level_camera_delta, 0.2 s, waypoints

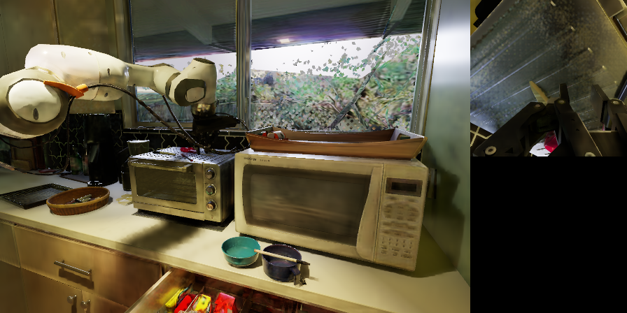R -131 152 952, -10 90 42, -88 12 -45, 30. Camera 438, 0 18 98, 100 1 0

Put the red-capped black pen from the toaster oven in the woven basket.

R481477496497499506501
